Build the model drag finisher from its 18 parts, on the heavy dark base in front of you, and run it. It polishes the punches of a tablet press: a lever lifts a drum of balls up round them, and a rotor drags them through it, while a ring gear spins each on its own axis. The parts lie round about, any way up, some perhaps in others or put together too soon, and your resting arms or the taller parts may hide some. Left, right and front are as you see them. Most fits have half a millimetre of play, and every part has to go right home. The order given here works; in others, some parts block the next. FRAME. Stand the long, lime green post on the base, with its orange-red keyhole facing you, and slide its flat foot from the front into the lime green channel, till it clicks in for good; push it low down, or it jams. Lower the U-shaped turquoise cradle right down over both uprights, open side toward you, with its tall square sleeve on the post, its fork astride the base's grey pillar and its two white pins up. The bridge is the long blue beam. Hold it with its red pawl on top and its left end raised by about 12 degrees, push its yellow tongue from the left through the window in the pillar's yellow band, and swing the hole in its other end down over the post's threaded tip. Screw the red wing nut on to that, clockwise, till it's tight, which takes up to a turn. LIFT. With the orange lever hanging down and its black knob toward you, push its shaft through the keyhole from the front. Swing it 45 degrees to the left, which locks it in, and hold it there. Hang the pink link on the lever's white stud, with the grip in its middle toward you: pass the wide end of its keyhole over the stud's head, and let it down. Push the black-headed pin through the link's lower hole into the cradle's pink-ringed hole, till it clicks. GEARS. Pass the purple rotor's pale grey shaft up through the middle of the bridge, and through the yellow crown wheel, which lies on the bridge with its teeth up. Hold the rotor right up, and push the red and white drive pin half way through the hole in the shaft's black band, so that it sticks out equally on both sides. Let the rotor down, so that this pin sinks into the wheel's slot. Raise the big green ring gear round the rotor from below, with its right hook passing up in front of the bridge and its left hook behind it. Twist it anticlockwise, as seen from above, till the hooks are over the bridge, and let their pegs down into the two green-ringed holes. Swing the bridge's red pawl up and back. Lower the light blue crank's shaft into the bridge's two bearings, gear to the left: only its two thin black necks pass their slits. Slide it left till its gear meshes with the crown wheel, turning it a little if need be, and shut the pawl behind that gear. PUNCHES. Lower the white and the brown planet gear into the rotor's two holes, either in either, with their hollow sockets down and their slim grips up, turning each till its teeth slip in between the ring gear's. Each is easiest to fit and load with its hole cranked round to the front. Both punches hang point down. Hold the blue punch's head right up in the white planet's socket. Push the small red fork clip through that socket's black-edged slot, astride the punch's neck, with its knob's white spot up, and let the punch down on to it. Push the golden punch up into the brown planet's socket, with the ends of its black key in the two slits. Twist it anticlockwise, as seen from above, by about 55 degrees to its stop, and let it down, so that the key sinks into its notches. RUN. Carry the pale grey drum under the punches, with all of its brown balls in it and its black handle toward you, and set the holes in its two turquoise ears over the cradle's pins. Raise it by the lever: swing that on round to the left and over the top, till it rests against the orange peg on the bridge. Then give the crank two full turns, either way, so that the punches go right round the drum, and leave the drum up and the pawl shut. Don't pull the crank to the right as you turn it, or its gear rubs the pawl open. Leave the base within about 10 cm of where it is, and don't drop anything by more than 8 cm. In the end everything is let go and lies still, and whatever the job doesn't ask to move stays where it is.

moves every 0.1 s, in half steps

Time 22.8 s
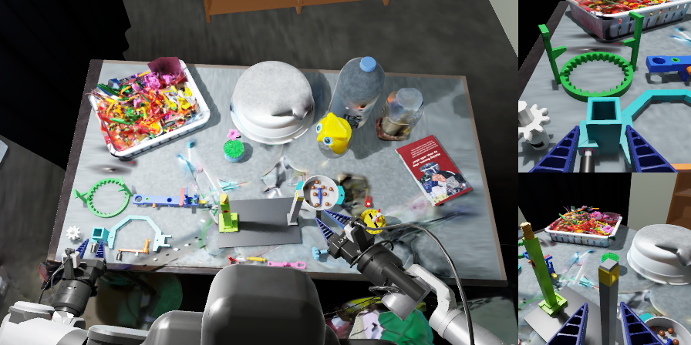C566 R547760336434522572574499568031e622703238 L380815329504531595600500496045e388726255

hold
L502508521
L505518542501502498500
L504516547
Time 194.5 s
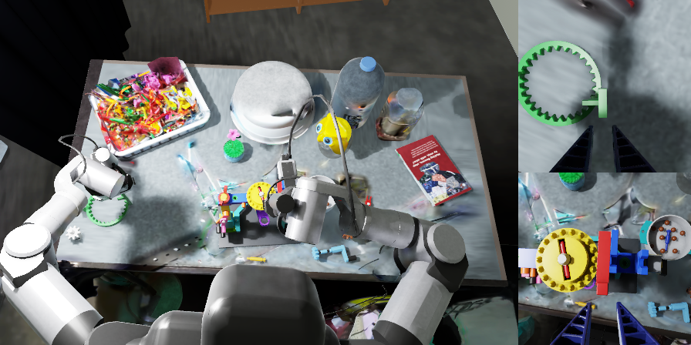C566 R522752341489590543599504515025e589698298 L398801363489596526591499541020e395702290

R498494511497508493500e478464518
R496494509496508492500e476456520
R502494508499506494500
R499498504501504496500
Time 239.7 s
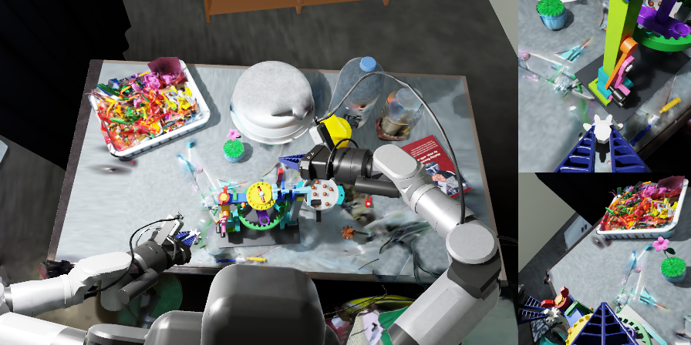C566 R518740367415541533551545574000e601679290 L461785327549564559580493441014e379701261

R498502499502494494500 L529494486506504502490
R498502499501494496500 L525496488504504501490
L520496489
R502502501499498497500 L516498491503502499490
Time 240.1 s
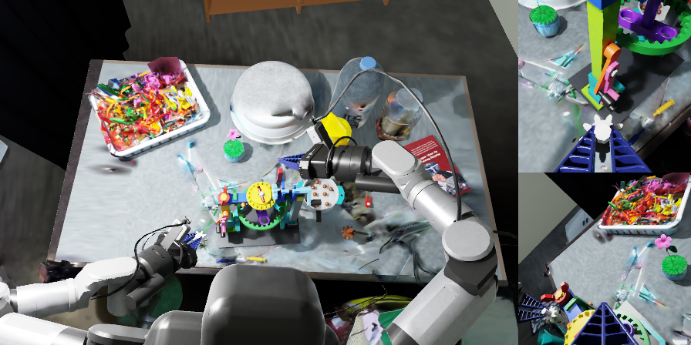C566 R518741367415543530549544575000e599679291 L466784325550562561579496439014e379704261

R500502500501498496500 L515498493
L509500494
R499502497 L511498495502502501490
R499504497e504512498 L512498494
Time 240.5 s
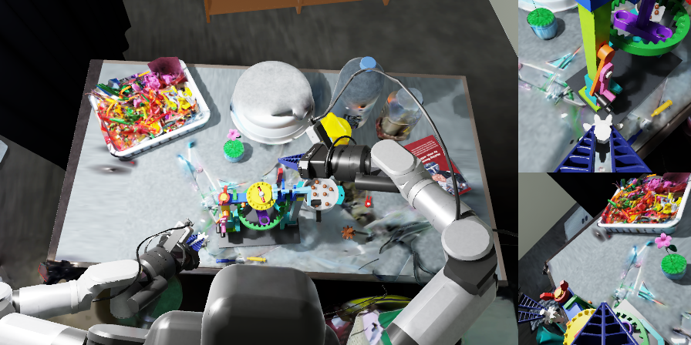C566 R518741366416545530549543576000e599679291 L467784324550562561579497438014e380705261

R502506497e504512498 L513496495503504499490
L509498497
L507500497
L504500498
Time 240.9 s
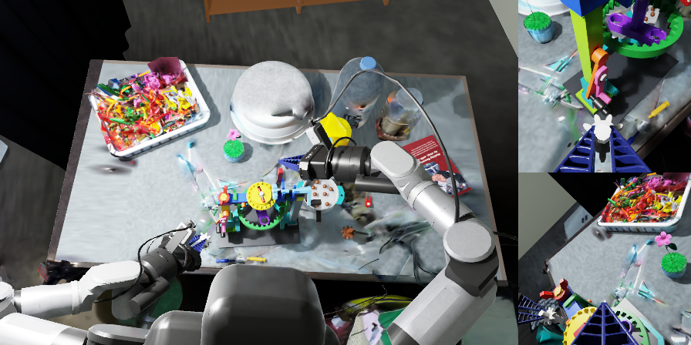C566 R518742366415544530549543576000e600680290 L469784324551561561578498437014e380706261

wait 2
R501500484
R502496470500498500500
R500496461
R502496462
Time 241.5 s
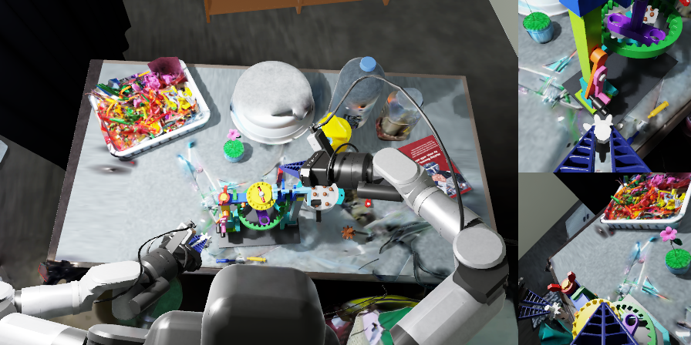C566 R519741360415544529549543576000e603678287 L469784324551561561578498437014e380706261

R503500461
R500504461
R500512461
R502516462
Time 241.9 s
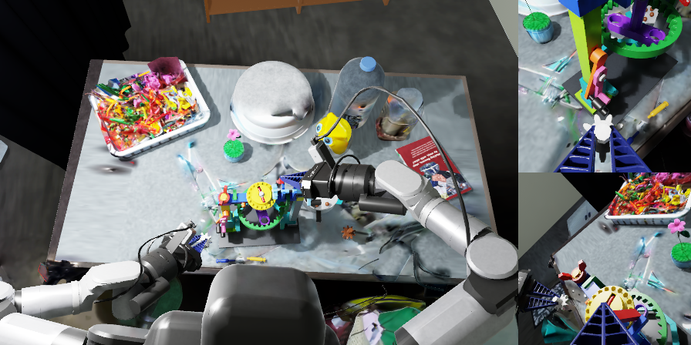C566 R519742353415544529549542576000e607677283 L469784324551561561578498437014e380706261

R503520463
R501522467
R500524471
R501526474
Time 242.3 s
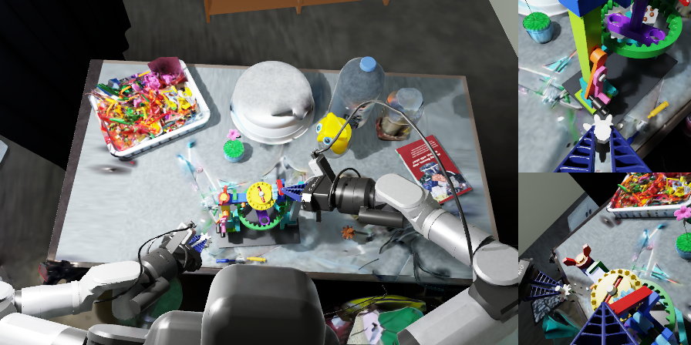C566 R520747347415545529549542576000e610678280 L469784324551561561578498437014e380706261

R500530478
R501534481
R500526490
R498516496
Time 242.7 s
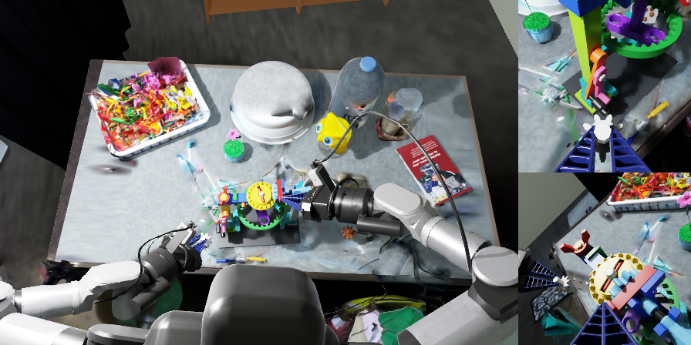C566 R520752344415545529548543576000e611681279 L469784324551561561578498437014e380706261

R499506502
hold
R508494491
R516486480
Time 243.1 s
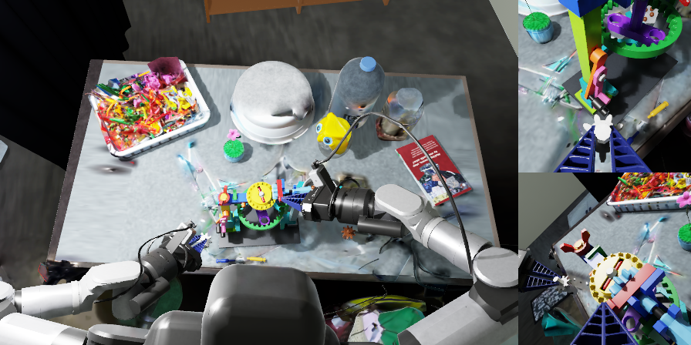C566 R521752343415544529549543576000e611681278 L469784324551561561578498437014e380706261

R519482472
R517480473
R509488484
R502496494
